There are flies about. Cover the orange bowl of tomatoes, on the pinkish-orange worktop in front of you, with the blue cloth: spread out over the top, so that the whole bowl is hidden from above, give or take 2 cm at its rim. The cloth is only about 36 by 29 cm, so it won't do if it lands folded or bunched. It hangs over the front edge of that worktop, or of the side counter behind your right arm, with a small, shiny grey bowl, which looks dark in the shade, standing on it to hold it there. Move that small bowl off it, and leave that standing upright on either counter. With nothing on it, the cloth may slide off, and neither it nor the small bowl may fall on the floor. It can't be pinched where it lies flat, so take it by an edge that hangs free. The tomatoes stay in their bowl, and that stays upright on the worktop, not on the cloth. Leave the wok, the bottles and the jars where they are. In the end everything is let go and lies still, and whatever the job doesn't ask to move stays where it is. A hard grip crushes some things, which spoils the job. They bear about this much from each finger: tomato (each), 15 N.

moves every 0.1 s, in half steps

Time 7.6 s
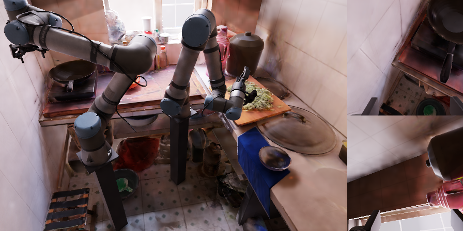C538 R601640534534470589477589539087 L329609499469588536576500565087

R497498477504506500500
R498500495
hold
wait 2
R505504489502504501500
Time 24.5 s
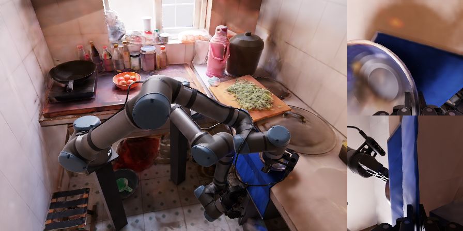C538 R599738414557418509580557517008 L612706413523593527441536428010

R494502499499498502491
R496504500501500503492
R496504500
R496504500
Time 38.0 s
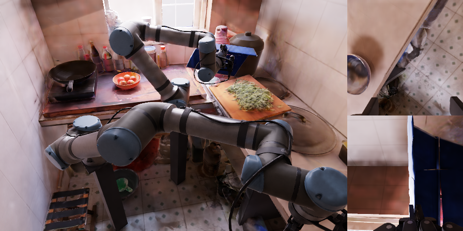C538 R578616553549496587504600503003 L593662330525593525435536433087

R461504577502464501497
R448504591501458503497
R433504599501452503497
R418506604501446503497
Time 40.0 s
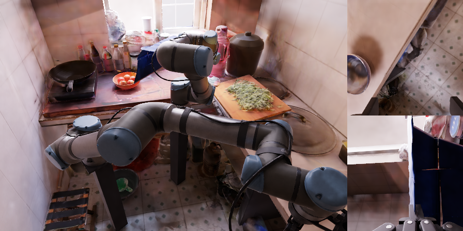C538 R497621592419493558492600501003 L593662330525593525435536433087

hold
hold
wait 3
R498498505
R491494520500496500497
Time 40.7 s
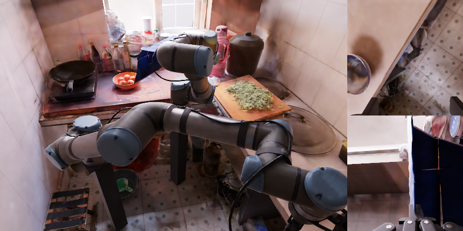C538 R496621593418493557492600501003 L593662330525593525435536433087

R481490542501492503497
R469488565501488503497
R451488581501486503497
R430490598502484501497
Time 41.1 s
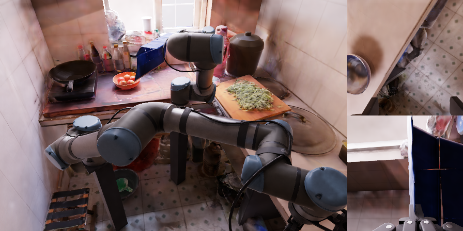C538 R490619604414492551491600501003 L593662330525593525435536433087

R404498606499482502497
R377508609500480500497
R351520602499478497497
R326532591500478496497
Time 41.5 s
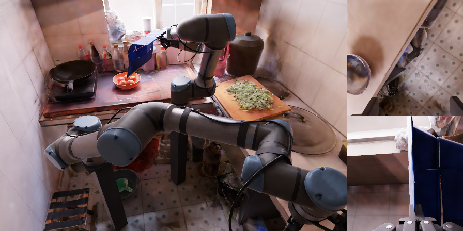C538 R466621623408492539491600499003 L593662330525593525435536433087

R309542574501480494497
R296552553501480494497
R295558531501480492497
R301564509501482492497
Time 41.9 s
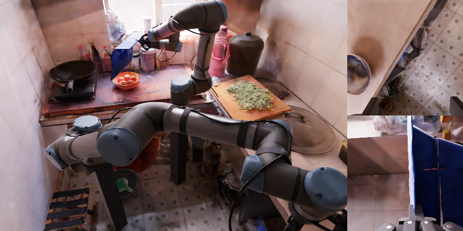C538 R430631632404497527496600498003 L593662330525593525435536433087

R320562492504484491497
R348556482503486493497
R386542480502490495497
R430526486502494496497
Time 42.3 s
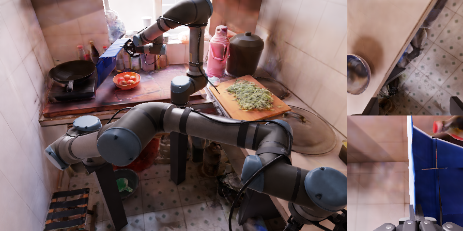C538 R404640629402501519501600500003 L593662330525593525435536433087

R470510493
R493502501
hold
hold
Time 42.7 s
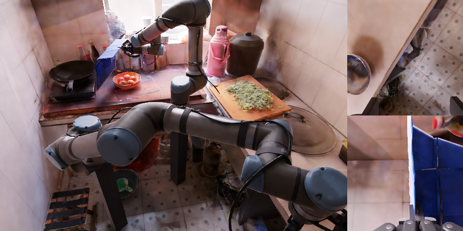C538 R401641629402501518501600500003 L593662330525593525435536433087

hold
hold
hold
hold
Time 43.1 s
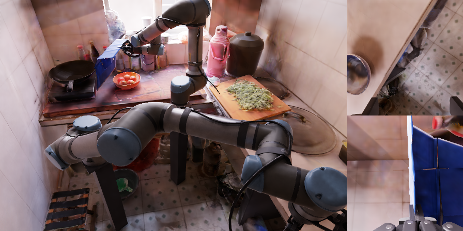C538 R401641629402501518501600500003 L593662330525593525435536433087

hold
hold
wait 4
R499530502500502500497
R498582504500506500497
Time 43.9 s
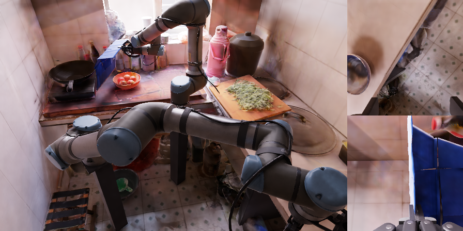C538 R401644629402501519501600501003 L593662330525593525435536433087

R502604501498508499497
R501568498
R501520498
hold
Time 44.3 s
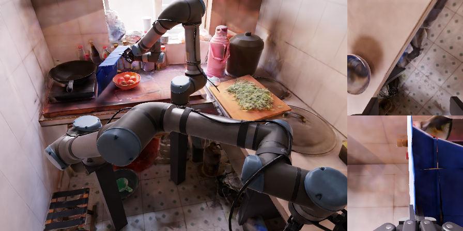C538 R402655629402501522501600500003 L593662330525593525435536433087

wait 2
R505510498
R512520497
R520528496
R521528496
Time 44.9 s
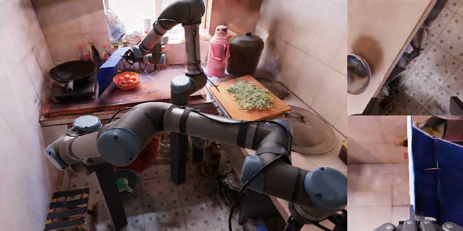C538 R404658629402501522501600500003 L593662330525593525435536433087

R521528496
R521528498
R521528498499500497497
R516520498
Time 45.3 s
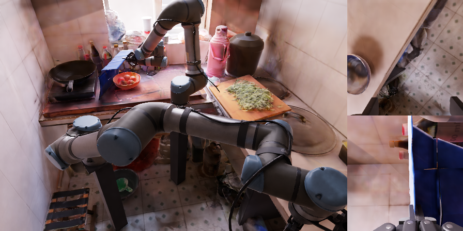C538 R407663629402502522502600500003 L593662330525593525435536433087

R519516497
R523516497
R530520496499500497497
R532520497
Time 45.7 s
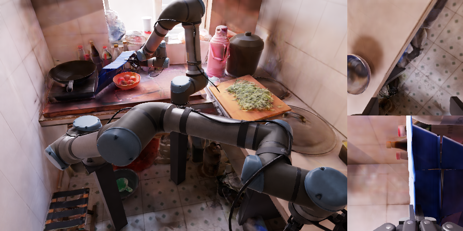C538 R411665628402503522503600499003 L593662330525593525435536433087

R532518497
R529516498501500498497
R529518498
R523514497499500497497
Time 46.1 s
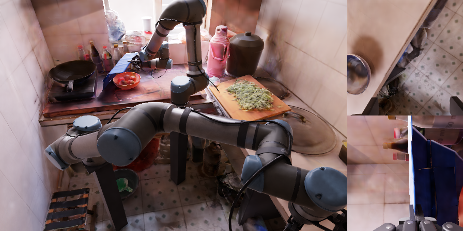C538 R416668628402504521504600499003 L593662330525593525435536433087

R523514497
R523516497500500496497
R529518498
R529520498
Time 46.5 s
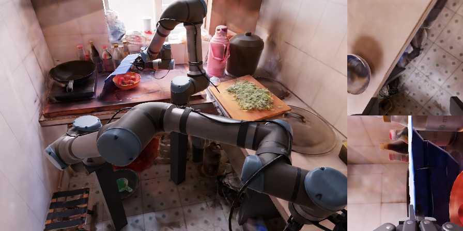C538 R421671627402506521506600499003 L593662330525593525435536433087

R530518496499500497497
R529518498
R529518498499502497497
R528520497499502497497
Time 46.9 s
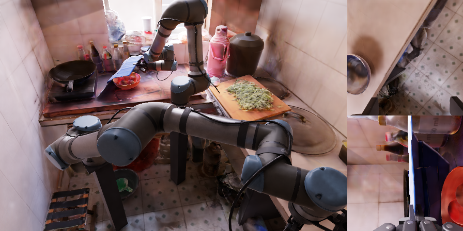C538 R426674627403507522507600499003 L593662330525593525435536433087

R528520497
R528522497500500496497
R528522497
R528522497498500495497
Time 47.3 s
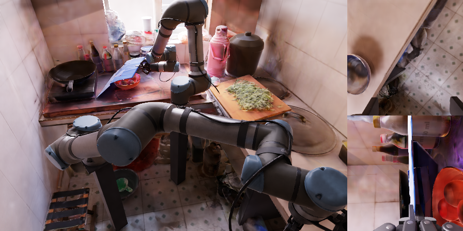C538 R430678626403509522509600499003 L593662330525593525435536433087

R528522497
R521518498
R518518499499500497497
R518518499
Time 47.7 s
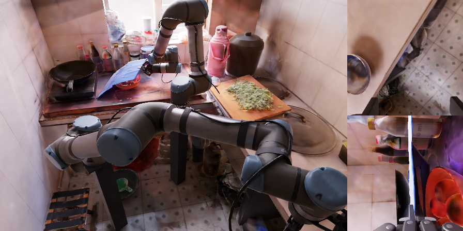C538 R434681626403511522511599498003 L593662330525593525435536433087

R521520498500500496497
R518518499
R519518497500500496497
R516518498
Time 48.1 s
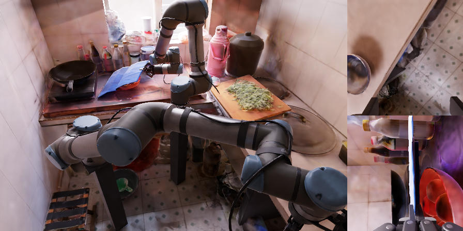C538 R437684626403514522513599498003 L593662330525593525435536433087

R514516498
R512512499499500497497
R510508498
R507510499
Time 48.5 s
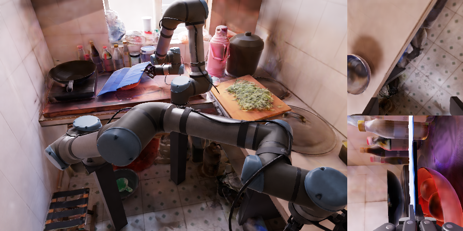C538 R439686626404515522515599497003 L593662330525593525435536433087

R506510501
R506512501
R507510499499500497497
R505510498
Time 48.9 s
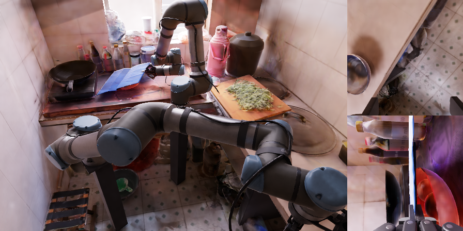C538 R440688626404516521516599497003 L593662330525593525435536433087

R504508500
R504508500
R504506500
R503506499
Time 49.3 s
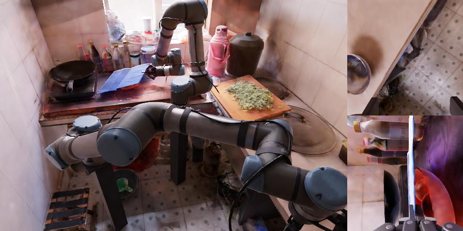C538 R441689626404516521516599497003 L593662330525593525435536433087

R503506499
R504508500
R505506498501500498497
R505506498
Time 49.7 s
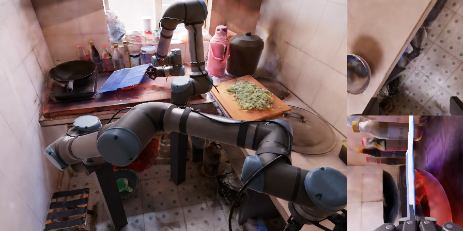C538 R441690626404517521516599497003 L593662330525593525435536433087

R503506499
R502506501
R503506499
R504504500499500497497
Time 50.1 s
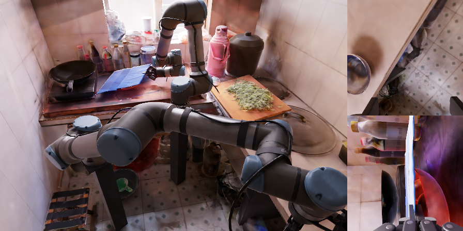C538 R441691626404517521517599497003 L593662330525593525435536433087

R504506500
R503504499
hold
hold
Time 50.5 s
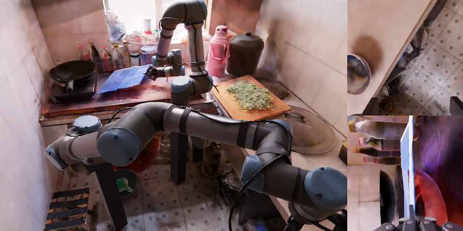C538 R442692626404518521518598497003 L593662330525593525435536433087

hold
hold
R502500501500500500525
R500500500500500500525
R500500500500500500525
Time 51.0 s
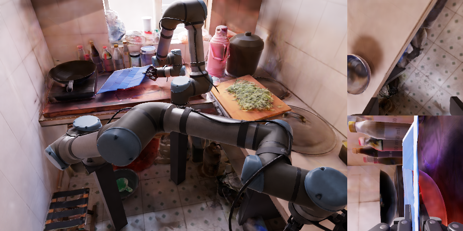C538 R442692626404518521518598497019 L593662330525593525435536433087

R500500500500500500514
hold
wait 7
R510498498500502500500
R520494496500504500500
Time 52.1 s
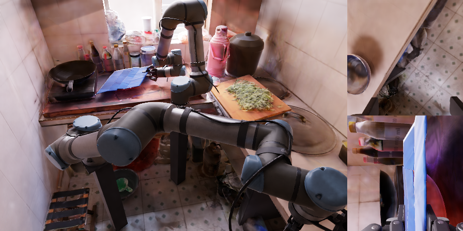C538 R443692625404518522518598496028 L593662330525593525435536433087

R528492495500506500500
R528492495500506500500
R529492493500506500500
R529492493500506500500
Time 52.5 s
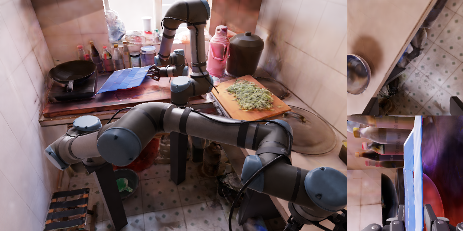C538 R448690624405518526518598496028 L593662330525593525435536433087

R532486492500506500505
R536480494500508500505
R549446489500512500532
R562416488500518500528
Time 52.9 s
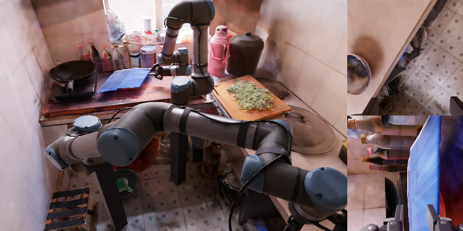C538 R456684623407518531517598494039 L593662330525593525435536433087

R570396485502520501540
R569398487502520501540
R543436491500512500530
R519472497500506500519
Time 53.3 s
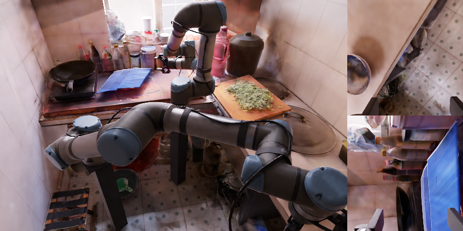C538 R466668621410518541516598493083 L593662330525593525435536433087

R499500502500500500507
hold
hold
hold
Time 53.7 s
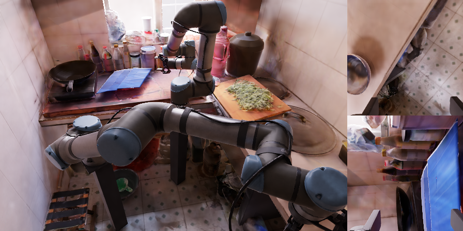C538 R466668621410518541516598493087 L593662330525593525435536433087

hold
hold
hold
hold
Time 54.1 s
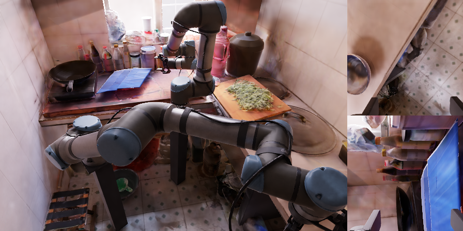C538 R466668621410518541516598493087 L593662330525593525435536433087

hold
hold
hold
hold
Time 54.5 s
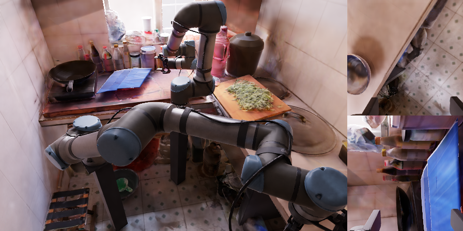C538 R466668621410518541516598493087 L593662330525593525435536433087

hold
hold
hold
hold
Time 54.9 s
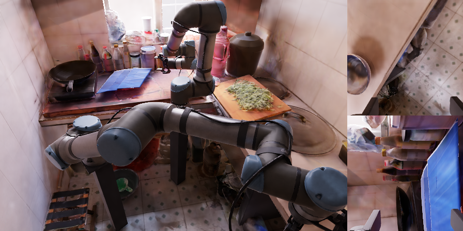C538 R466668621410518541516598493087 L593662330525593525435536433087

done
